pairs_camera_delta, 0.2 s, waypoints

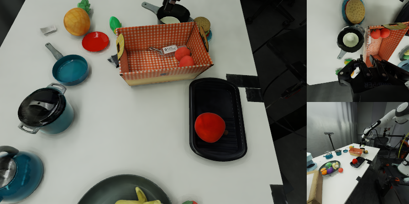R 44 -294 578, -32 63 71, 13 77 -63, 34. Camera 536, 1 -45 -89

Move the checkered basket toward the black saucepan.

position x=+11 y=+5 z=-7 rotation rx=-0.4 ry=-0.2 rz=-1.0 grip=+1
